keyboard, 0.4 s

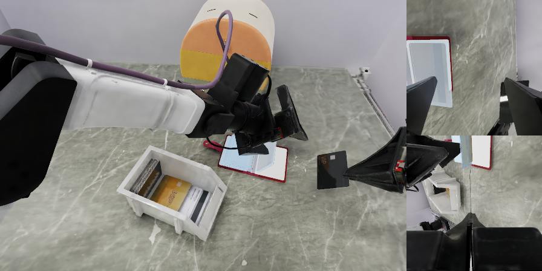R 277 376 255, -61 58 53, 58 79 -20, 0. L 182 417 357, 75 55 36, 64 -74 -20, 91. Camera 501, 2 75 66, 100 -3 0

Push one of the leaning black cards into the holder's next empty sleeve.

R> x1 L> d3 r5 s2 i1 l1
